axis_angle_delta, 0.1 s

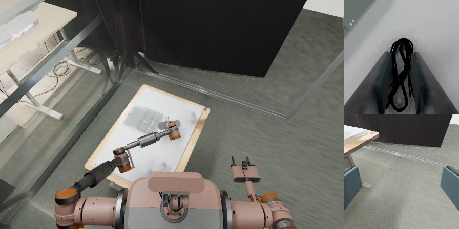R 374 -413 98, 94 0 -34, 1 -100 3, 78. L 644 44 17, 49 11 -87, 20 -98 -1, 18. Camera -128 22 1316, 56 -1 -83, 2 -100 2

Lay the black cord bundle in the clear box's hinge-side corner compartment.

right position: 0.0 0.0 0.0; rotation: 0.88 -0.25 -0.41 0.1
left position: -0.1 0.1 0.9; gripper: 0.0
